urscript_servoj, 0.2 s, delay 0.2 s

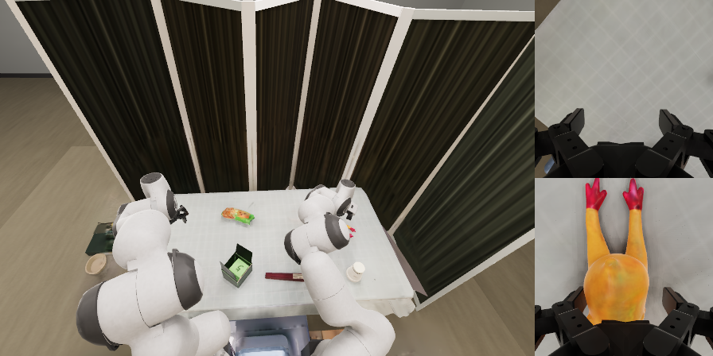R joints -145 -55 128 -101 51 126 36, 629 -366 33, -4 -3 -100, -87 50 2, 84. L joints 23 -9 0 -136 0 127 -71, 436 438 241, 0 0 -100, 77 -64 0, 85. Camera -107 33 1150, 70 0 -72, 2 -100 3
servoj([-2.5242, -0.9582, 2.2277, -1.7625, 0.8893, 2.1978, 0.6250]) # right
rq_move(3) # right
servoj([0.4078, -0.1530, -0.0064, -2.3759, -0.0061, 2.2212, -1.2469]) # left
rq_move(1) # left

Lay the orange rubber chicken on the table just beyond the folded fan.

servoj([-2.5501, -0.9602, 2.2491, -1.7469, 0.9309, 2.2188, 0.5767]) # right
